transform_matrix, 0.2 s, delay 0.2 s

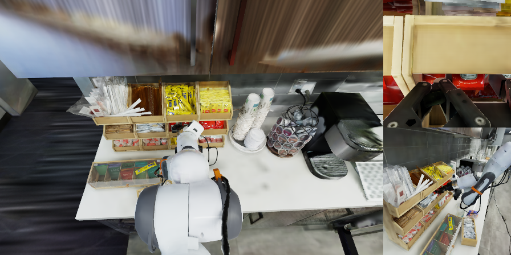R 777 32 180, 86 7 -51, -8 100 0, 52. Camera 160 -2 943, 61 0 -79, 1 -100 1
matrix: -0.507 -0.079 0.858 0.777 -0.040 0.997 0.068 0.032 -0.861 0.000 -0.509 0.180; gripper: 0.052

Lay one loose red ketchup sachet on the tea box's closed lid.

matrix: -0.511 -0.077 0.856 0.776 -0.033 0.997 0.070 0.029 -0.859 0.008 -0.512 0.180; gripper: 0.008
